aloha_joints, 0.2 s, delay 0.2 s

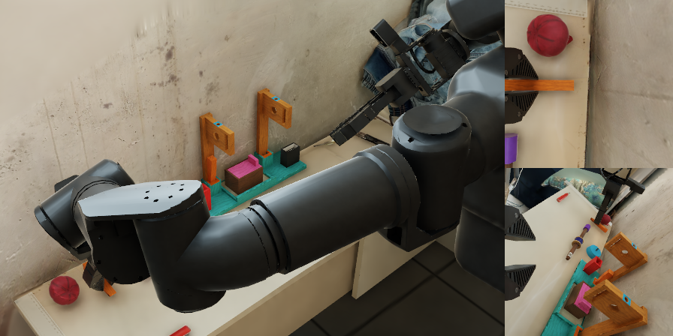R joints -91 -74 110 -134 -108 17 -3, 364 -34 177, 25 79 -56, 65 -56 -51, 30. L joints 91 99 75 -92 108 46 20, 465 462 29, 33 1 -94, 3 -100 0, 14. Camera -318 775 904, 60 -51 -61, -65 -76 0
[1.582, 1.736, 1.307, -1.612, 1.884, 0.806, 0.356, 0.13, -1.581, -1.288, 1.920, -2.330, -1.892, 0.294, -0.057, 0.28]

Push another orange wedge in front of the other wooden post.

[1.520, 1.681, 1.353, -1.681, 1.907, 0.900, 0.258, 0.00, -1.460, -1.257, 1.961, -2.215, -1.851, 0.125, 0.180, 0.39]
